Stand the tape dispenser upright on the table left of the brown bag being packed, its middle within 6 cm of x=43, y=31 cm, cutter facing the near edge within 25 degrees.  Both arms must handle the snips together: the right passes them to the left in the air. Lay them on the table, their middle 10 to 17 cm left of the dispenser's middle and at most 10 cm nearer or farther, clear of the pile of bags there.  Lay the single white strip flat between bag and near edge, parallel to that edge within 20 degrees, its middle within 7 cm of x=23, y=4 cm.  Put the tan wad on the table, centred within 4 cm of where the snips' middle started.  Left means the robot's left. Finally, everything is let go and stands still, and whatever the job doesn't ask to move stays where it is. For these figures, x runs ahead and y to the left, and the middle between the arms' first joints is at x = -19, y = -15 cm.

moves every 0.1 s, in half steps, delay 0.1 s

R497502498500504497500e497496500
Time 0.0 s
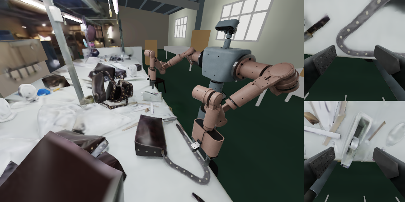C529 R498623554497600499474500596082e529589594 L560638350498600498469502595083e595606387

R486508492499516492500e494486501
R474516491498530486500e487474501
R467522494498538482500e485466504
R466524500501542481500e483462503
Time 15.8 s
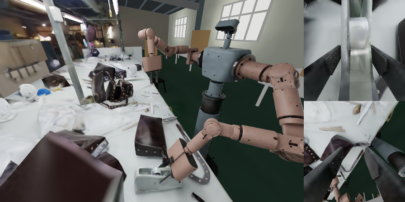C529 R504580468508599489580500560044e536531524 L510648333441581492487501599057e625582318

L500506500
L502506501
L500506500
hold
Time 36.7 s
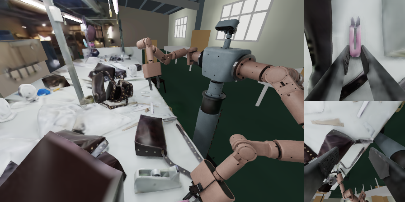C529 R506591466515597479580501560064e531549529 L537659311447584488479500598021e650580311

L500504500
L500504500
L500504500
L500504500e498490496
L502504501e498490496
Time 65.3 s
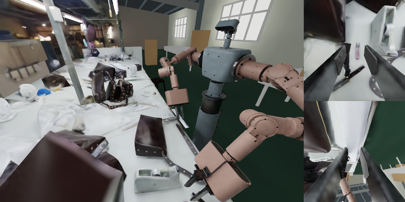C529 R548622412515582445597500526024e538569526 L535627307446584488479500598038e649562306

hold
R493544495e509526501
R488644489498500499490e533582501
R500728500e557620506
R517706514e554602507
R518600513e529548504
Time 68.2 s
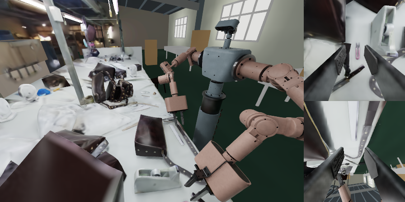C529 R547634411514581444597500525042e541577527 L535627307446584488479500598038e649562306

hold
hold
hold
hold
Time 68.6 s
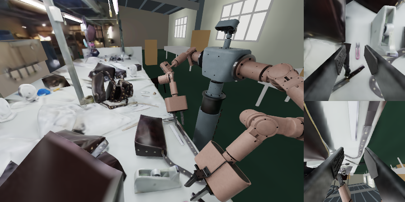C529 R547634411514581444597500525042e541577527 L535627307446584488479500598038e649562306

hold
hold
hold
hold
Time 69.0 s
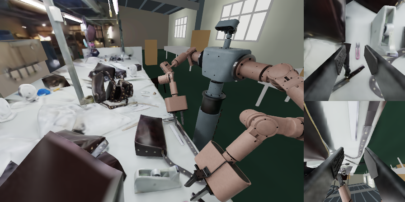C529 R547634411514581444597500525042e541577527 L535627307446584488479500598038e649562306

done
